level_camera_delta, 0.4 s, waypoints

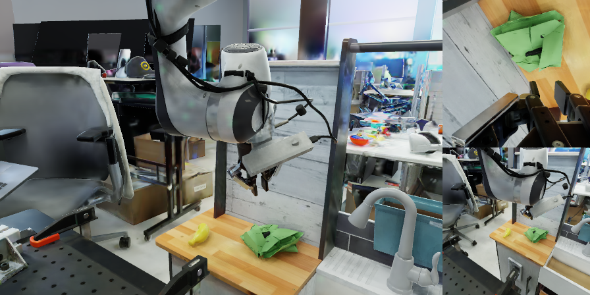R 91 283 694, 16 90 40, -90 30 -31, 22. Camera 460, 0 26 97, 100 0 0

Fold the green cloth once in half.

R499488499500500498501
